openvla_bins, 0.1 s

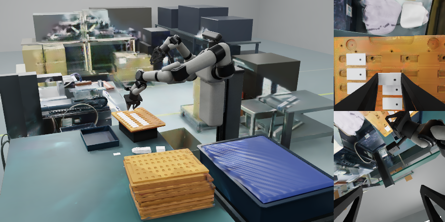R -93 -308 2134, -70 71 -5, 1 -6 -100, 89. L -223 -17 2114, -24 73 64, 88 -11 46, 34. Camera 846, 0 -94 -34

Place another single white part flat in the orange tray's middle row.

128 128 128 128 128 128 252 129 130 128 128 128 128 87
